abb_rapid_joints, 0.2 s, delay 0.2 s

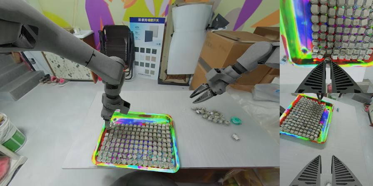R joints 60 -71 -127 -82 35 12 63, 548 -292 208, 14 49 -86, 97 11 22, 33. L joints -63 24 137 -108 -57 58 -35, 453 217 91, 1 27 -96, -100 6 0, 16. Base. Camera 50 26 654, 78 0 -63, 0 -100 0
T_ROB_R: MoveAbsJ [60.4,-70.9,-127.2,-82.4,34.7,11.8,62.9], vmax, fine, tool0;
T_ROB_R: g_MoveTo 32.7;
T_ROB_L: MoveAbsJ [-63.0,23.9,136.8,-107.7,-56.9,58.2,-34.8], vmax, fine, tool0;
T_ROB_L: g_MoveTo 15.5;
Set_base [0.0,0.0,0.0];

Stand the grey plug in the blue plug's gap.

T_ROB_R: g_MoveTo 34.2;
T_ROB_L: MoveAbsJ [-61.3,23.9,137.1,-106.7,-56.4,57.7,-33.9], vmax, fine, tool0;
T_ROB_L: g_MoveTo 10.5;
